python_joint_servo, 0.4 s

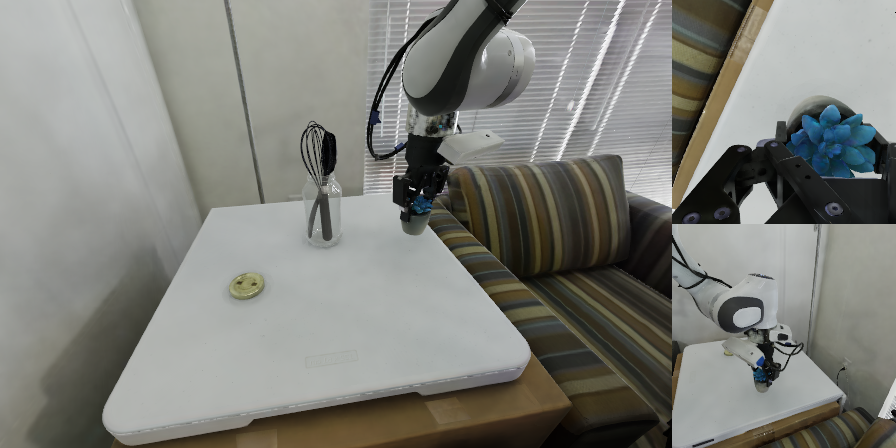R joints 4 45 -11 -98 15 143 -9, 671 -61 91, 2 1 -100, 10 99 2, 61. Camera 390 405 373, 66 -56 -50, -66 -75 -3
arm.servo_j([0.077, 0.793, -0.185, -1.707, 0.257, 2.496, -0.165])
arm.gripper.move(0.061)

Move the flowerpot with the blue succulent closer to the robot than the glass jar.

arm.servo_j([0.096, 0.773, -0.205, -1.720, 0.240, 2.465, -0.140])
arm.gripper.move(0.022)
